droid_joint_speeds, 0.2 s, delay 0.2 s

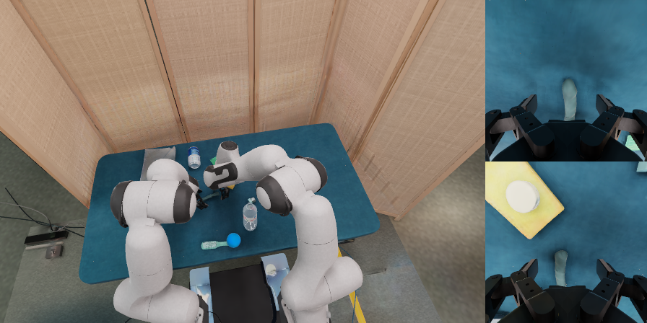R joints 12 33 16 -115 9 147 44, 522 64 50, -9 22 -97, -94 -33 2, 85. L joints -18 24 9 -134 -68 152 -101, 501 148 26, 10 -40 -91, 95 32 -4, 85. Camera -155 -14 1262, 57 -4 -82, -10 -99 -2

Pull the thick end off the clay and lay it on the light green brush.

[0.03, 0.06, -0.02, 0.01, -0.03, 0.05, 0.03, 0.01, 0.00, 0.00, 0.00, 0.00, -0.01, 0.00, 0.01, 0.00]
